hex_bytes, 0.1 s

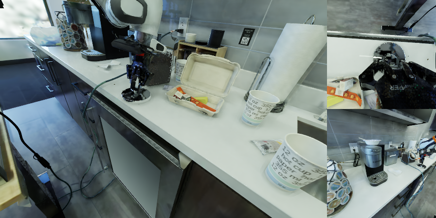R -97 264 525, -16 97 -20, -79 0 61, 41. Camera 300, 5 56 83, 100 -9 0

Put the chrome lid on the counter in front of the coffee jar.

80080280B7FF8088032EB
